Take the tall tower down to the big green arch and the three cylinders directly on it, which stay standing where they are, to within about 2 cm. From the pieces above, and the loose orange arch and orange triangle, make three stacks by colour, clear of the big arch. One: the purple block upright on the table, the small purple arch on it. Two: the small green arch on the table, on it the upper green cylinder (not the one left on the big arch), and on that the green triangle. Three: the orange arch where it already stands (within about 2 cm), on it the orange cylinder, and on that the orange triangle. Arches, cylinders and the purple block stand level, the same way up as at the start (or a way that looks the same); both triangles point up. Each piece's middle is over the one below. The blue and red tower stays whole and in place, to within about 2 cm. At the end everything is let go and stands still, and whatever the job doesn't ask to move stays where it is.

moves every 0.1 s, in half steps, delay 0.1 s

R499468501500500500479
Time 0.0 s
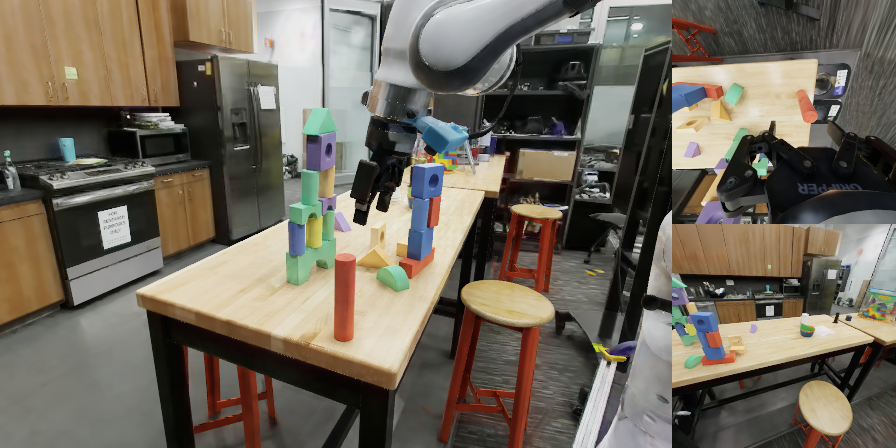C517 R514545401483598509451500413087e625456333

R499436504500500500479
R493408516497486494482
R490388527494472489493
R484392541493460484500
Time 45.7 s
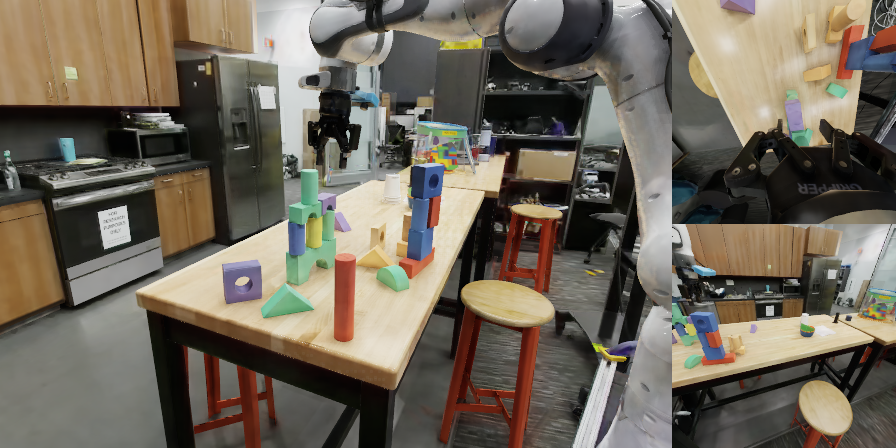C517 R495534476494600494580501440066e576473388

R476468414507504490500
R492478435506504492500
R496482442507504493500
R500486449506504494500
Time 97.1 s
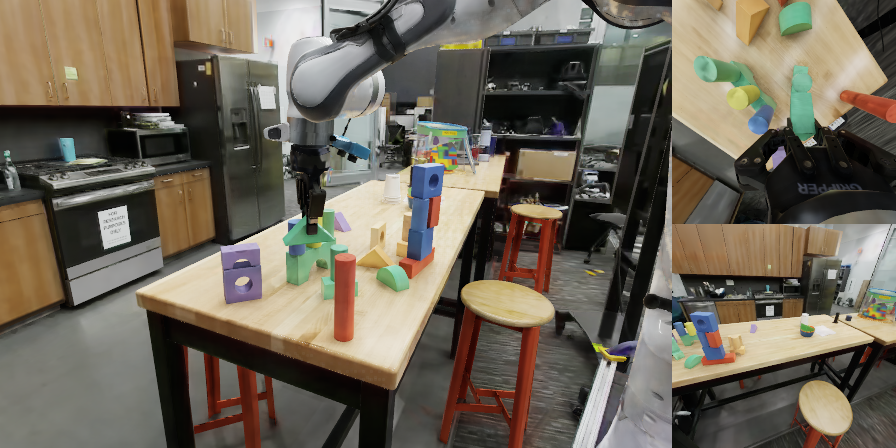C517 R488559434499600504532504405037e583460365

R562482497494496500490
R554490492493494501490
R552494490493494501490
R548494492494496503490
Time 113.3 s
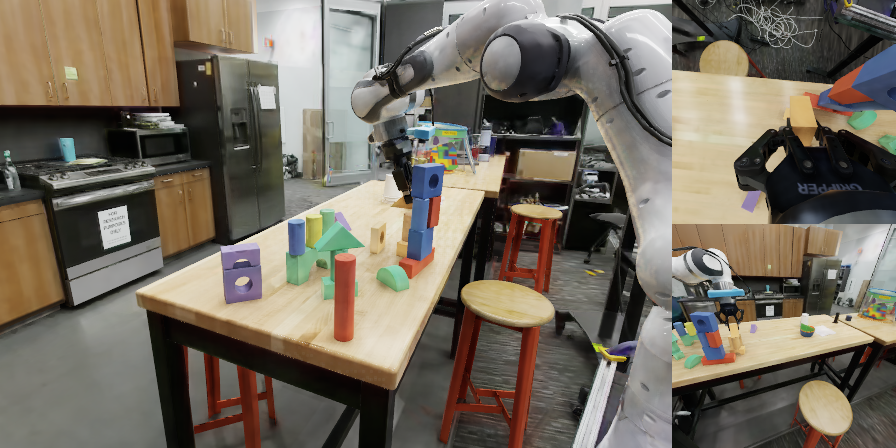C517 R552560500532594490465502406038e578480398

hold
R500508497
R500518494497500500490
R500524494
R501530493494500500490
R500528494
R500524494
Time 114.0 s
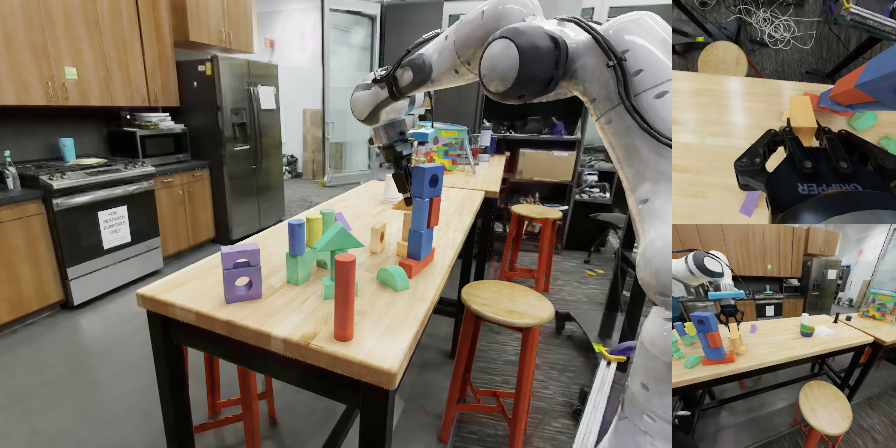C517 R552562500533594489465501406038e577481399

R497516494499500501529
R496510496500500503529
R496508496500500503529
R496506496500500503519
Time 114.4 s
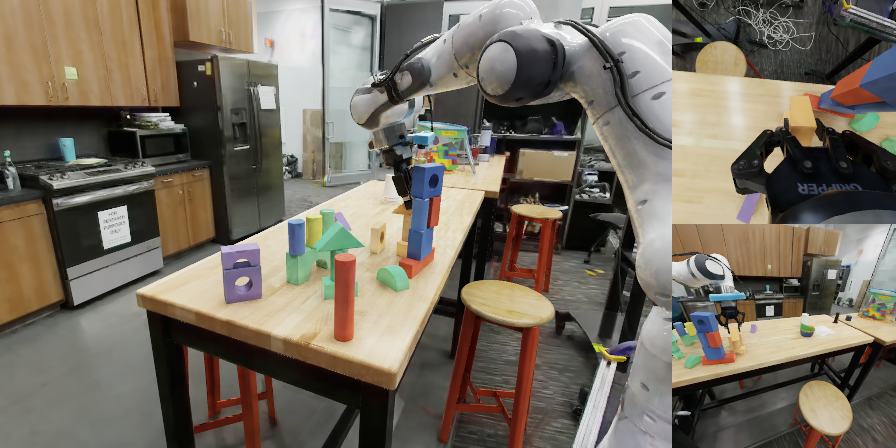C517 R552564500534593488465501406052e577482399

R496506496500500503510
R496506496
R490488499
R483468500
R476434504
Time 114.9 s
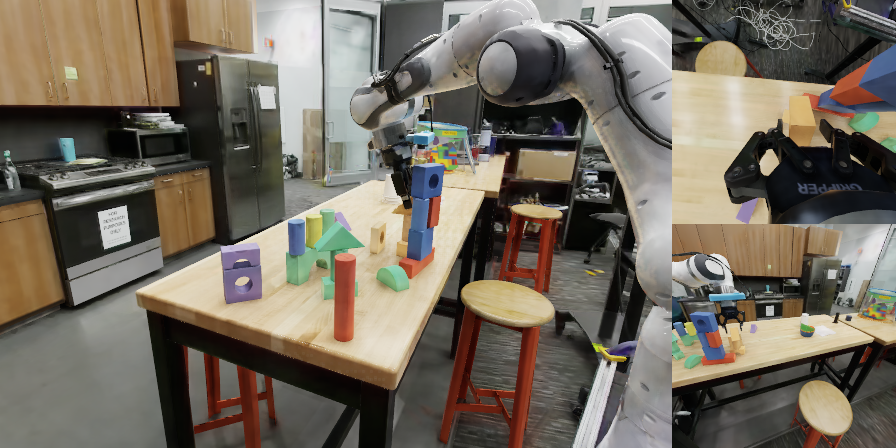C517 R552563500533594488465501406066e577482399

R472404506
R476396507
R480402508
R486438508
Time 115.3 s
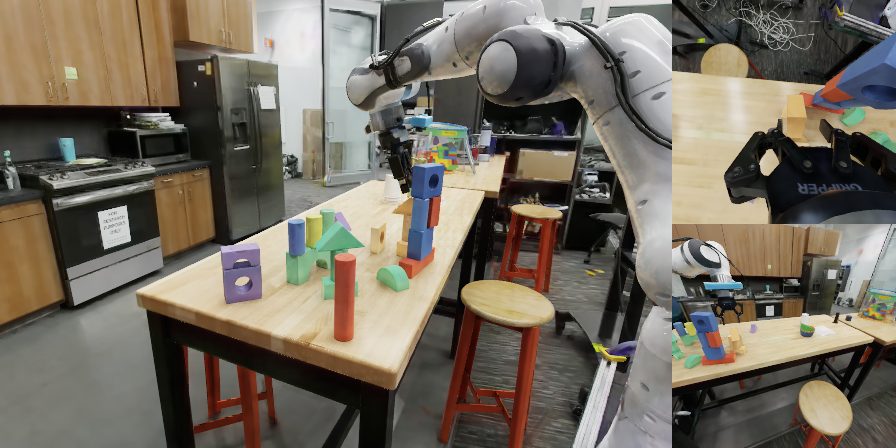C517 R549551500533594489465501406066e577482399

R489470508
R491496508
R494506508
R496504507
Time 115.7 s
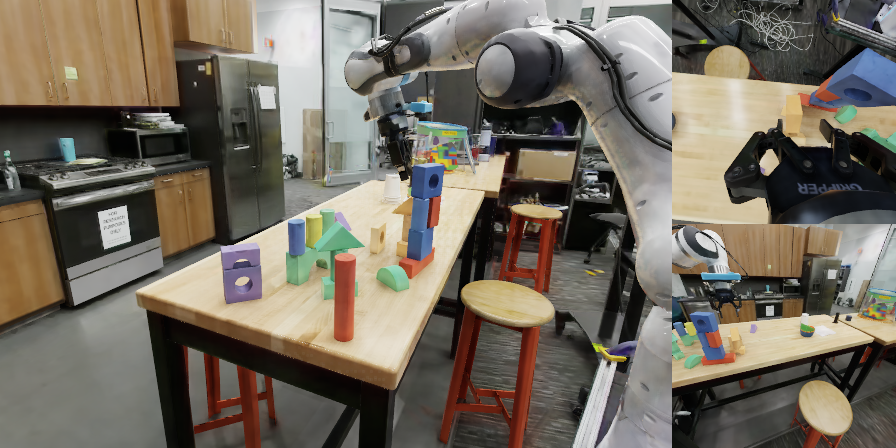C517 R548545500533594489465501406066e576483400

R497498506
R497492503
R499490499
R500492497
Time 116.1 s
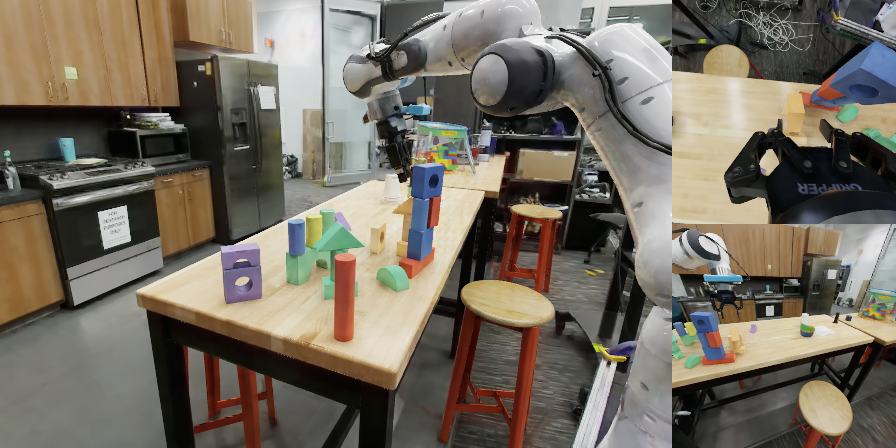C517 R548546501533594488465500406066e576485402

R501496496
R501500496
R501500496
R501500496
R501500496
R501500496
R501500496
R501500496
R501500496
R501500496
R501500496
R501498496
hold
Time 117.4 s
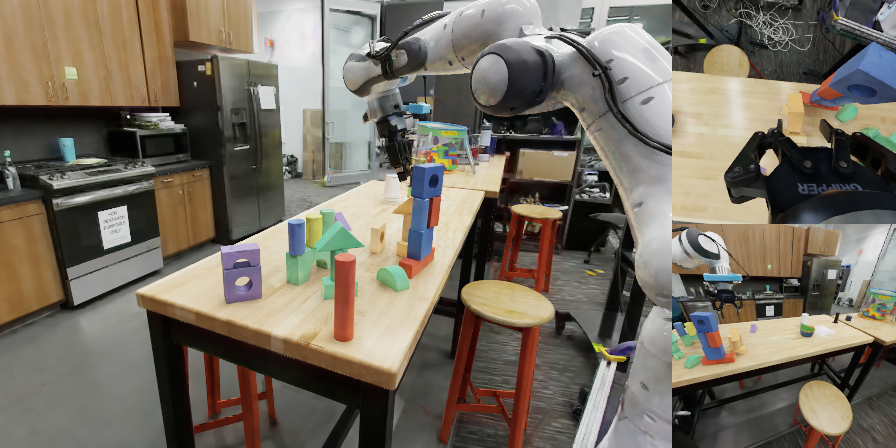C517 R548545501532594488465500406066e576485402

hold
hold
hold
hold
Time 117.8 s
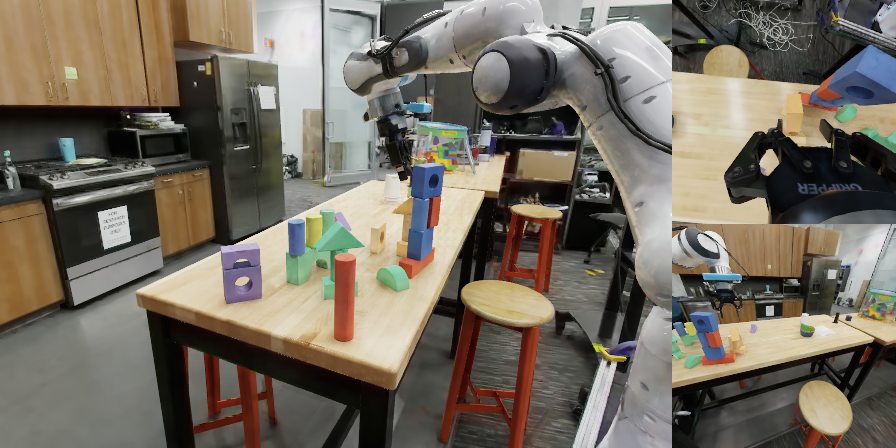C517 R548545501532594488465500406066e576485401

hold
R500502503
R501502504
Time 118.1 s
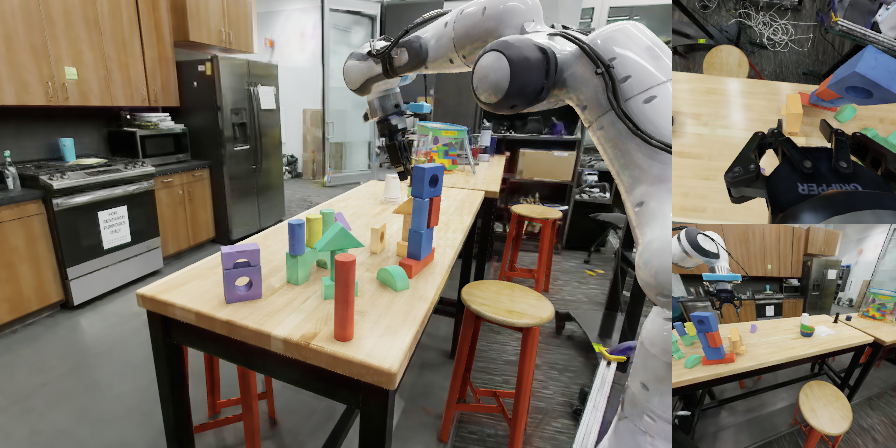C517 R548545500532594488465500406066e576484401

done
